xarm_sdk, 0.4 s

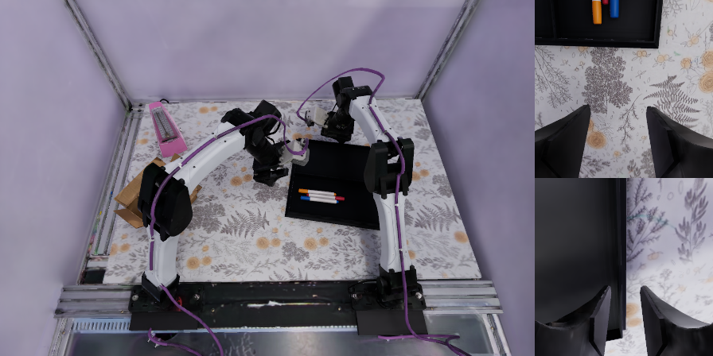R 525 -234 62, 22 14 -97, 97 -16 20, 30. L 318 4 154, -7 -51 -86, -99 13 0, 52. Camera -169 14 958, 51 1 -86, 0 -100 -1
right.set_servo_cartesian([525.0, -233.8, 61.6, 168.5, -9.6, 82.5])
right.set_gripper_position(304)
left.set_servo_cartesian([317.9, 3.6, 154.2, -179.9, -30.9, -97.8])
left.set_gripper_position(523)

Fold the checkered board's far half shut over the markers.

right.set_servo_cartesian([526.9, -233.8, 65.6, 167.8, -9.9, 82.4])
right.set_gripper_position(305)
left.set_servo_cartesian([312.2, 17.9, 178.9, -178.9, -33.1, -99.3])
left.set_gripper_position(531)
